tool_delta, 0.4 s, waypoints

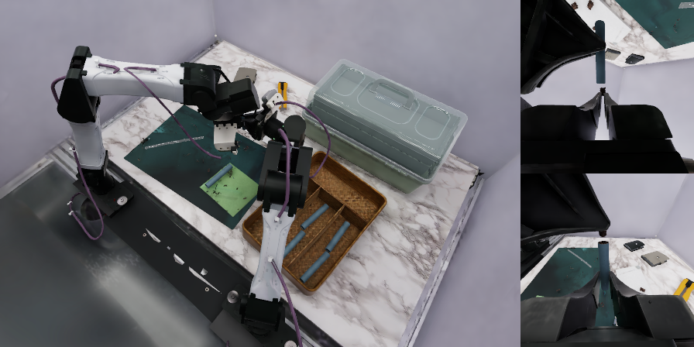R -48 692 619, -81 -12 58, 58 -2 81, 17. L -76 614 621, 17 75 63, -98 18 5, 4. Camera 831, 0 85 52, 100 0 0

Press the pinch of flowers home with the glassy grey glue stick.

R500500500500500500493 L510496508501500499496
